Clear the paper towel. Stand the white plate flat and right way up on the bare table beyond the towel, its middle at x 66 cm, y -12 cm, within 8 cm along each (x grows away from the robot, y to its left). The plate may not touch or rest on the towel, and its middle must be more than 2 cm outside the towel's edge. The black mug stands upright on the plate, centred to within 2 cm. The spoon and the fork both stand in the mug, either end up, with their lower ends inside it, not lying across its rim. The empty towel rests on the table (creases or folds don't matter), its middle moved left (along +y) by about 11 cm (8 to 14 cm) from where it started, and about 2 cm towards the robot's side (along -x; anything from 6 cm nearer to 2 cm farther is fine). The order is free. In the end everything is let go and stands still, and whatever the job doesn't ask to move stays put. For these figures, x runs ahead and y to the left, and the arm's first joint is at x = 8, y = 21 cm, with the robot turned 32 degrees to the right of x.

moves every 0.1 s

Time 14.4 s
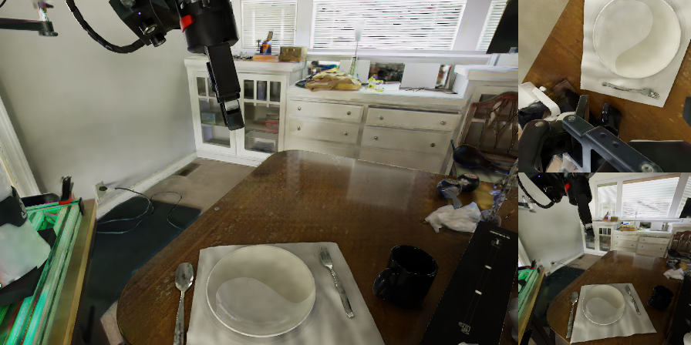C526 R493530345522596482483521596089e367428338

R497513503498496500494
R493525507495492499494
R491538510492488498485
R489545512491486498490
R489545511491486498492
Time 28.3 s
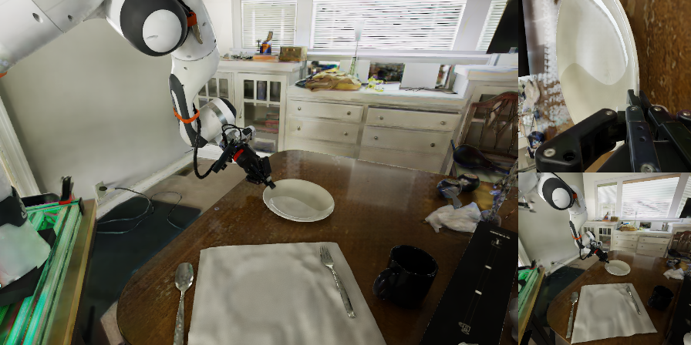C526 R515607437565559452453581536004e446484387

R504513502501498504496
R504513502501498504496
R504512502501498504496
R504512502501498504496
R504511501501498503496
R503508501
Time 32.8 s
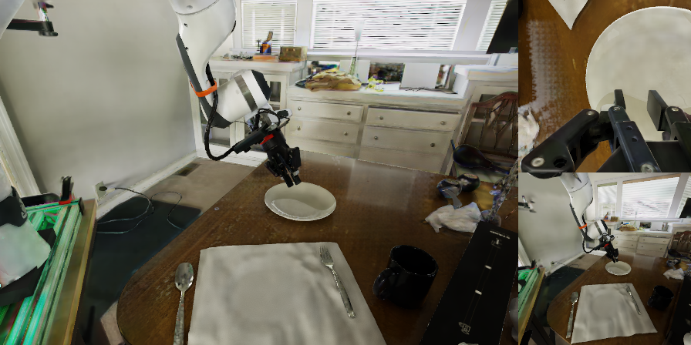C526 R529593417545581462441559556029e450466362

R513492466508502507500
R509492473507501506500
R511492470507502506500
R512492469508502507500
R515492466508502508500
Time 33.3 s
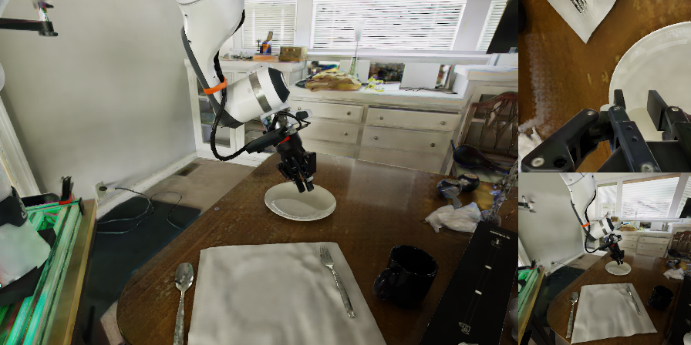C526 R537591405537587467439550562029e451464354

R511492474507502506500
R514492473507502505505
R516492473508502506505
R520491469509503507500
R516492477508502505500
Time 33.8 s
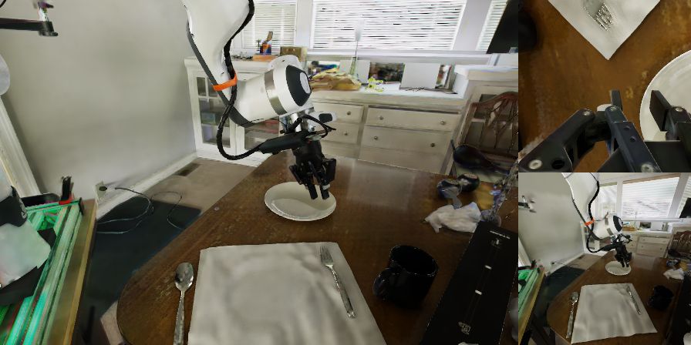C526 R542590394529591471438541567035e452463346

R518492475508502505500
R519494475508502505500
R523494472509503506500
R519496480508502505500
R521498478509502505500
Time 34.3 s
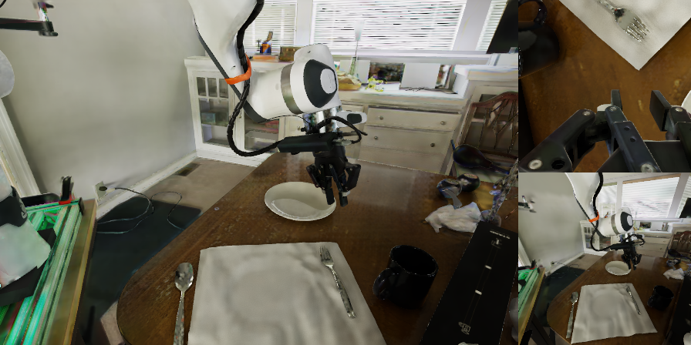C526 R550586381522595477438532572035e452463338

R523500477510502506500
R527500473510503507500
R522501479509503505500
R523500477508503506506
R523500476508503507506
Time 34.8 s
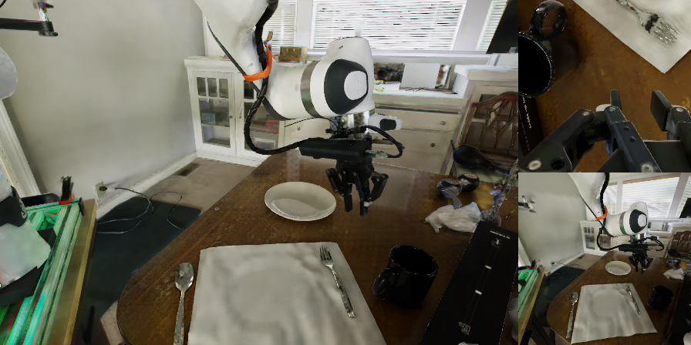C526 R558585370515598484439521576038e454467331

R527498471509504508500
R523499478508503505500
R524500477508503505500
R522501478507503505500
R521501479507503506500
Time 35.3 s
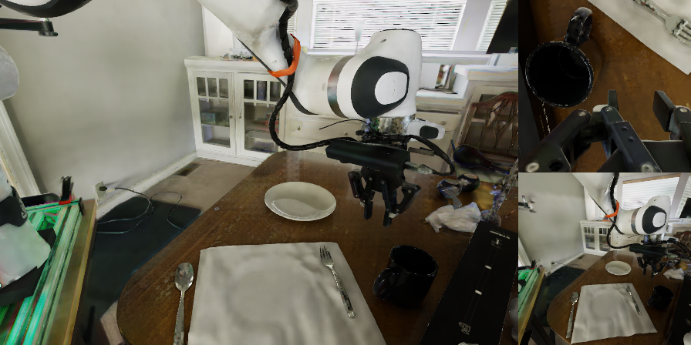C526 R565583359507599491440512579041e456473326

R521500481507503505500
R516501487506503504500
R514502490505502503500
R512502491505502503500
R512501492505502503500
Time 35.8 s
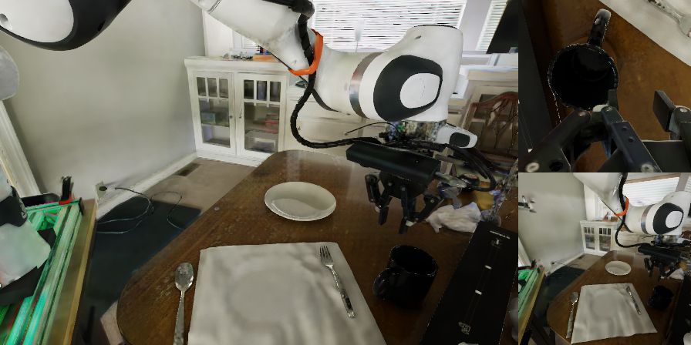C526 R569582353503600495442505581041e458478325

R511501492504502502500
R511501492504502502500
R510501493503502502500
R509501493503502502500
R509501494503502501500
